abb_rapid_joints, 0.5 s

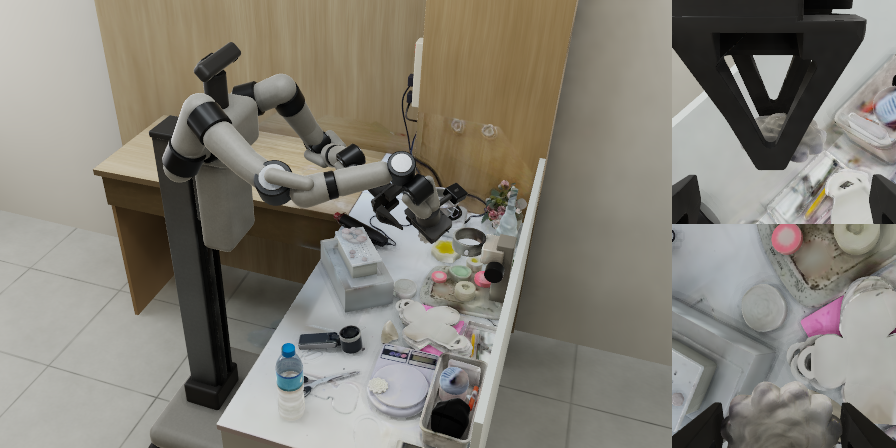R joints -62 15 -34 -66 0 62 -83, 577 -43 324, -4 53 -85, 84 -44 -32, 47. L joints -17 30 -36 -134 9 48 5, 521 -18 339, 84 -47 -28, -55 -72 -42, 68. Camera 863 -1439 1310, -29 77 -56, 93 36 0
T_ROB_R: MoveAbsJ [-62.1,14.9,-33.9,-66.1,0.4,62.3,-82.9], vmax, fine, tool0;
T_ROB_R: g_MoveTo 47.2;
T_ROB_L: MoveAbsJ [-17.3,29.7,-36.4,-134.2,9.2,48.2,5.0], vmax, fine, tool0;
T_ROB_L: g_MoveTo 68.0;

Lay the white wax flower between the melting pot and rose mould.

T_ROB_R: MoveAbsJ [-61.5,20.5,-36.7,-77.2,9.3,68.4,-77.4], vmax, fine, tool0;
T_ROB_R: g_MoveTo 41.1;
T_ROB_L: MoveAbsJ [-17.2,24.2,-36.2,-127.2,4.0,45.9,1.0], vmax, fine, tool0;
T_ROB_L: g_MoveTo 67.7;
